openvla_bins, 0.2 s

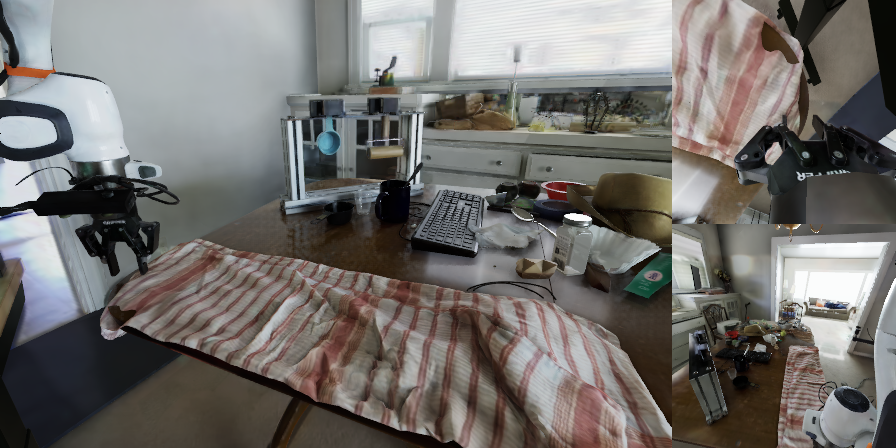R -401 88 662, 1 93 36, -100 4 -7, 50. Camera 334, -3 -93 -37

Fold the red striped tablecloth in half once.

128 130 129 128 128 128 29
